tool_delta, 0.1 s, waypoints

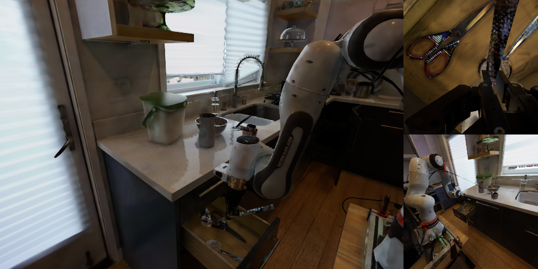R 113 573 599, -10 99 11, 7 11 -99, 14. Camera 417, 0 36 93, 100 -1 0

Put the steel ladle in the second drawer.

R488487573505503493486
